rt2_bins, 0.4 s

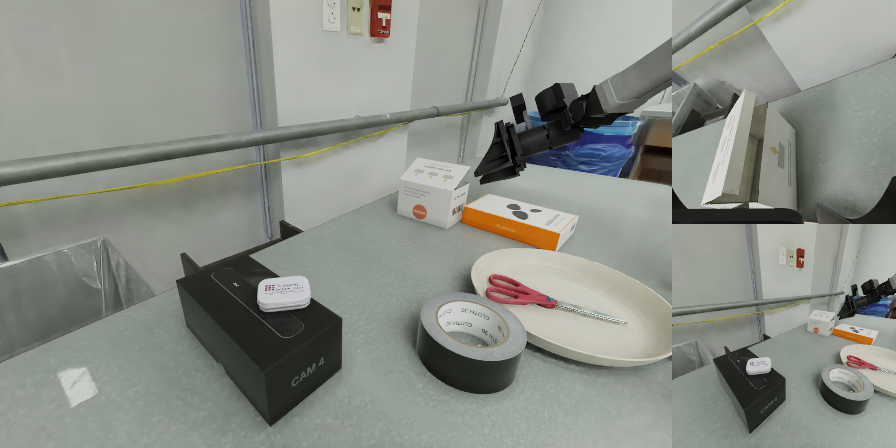R 505 -215 98, 86 27 -44, 2 -87 -50, 59. Camera 280 565 317, 59 -69 -42, -76 -65 0

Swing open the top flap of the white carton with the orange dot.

0 112 152 129 173 140 92 52
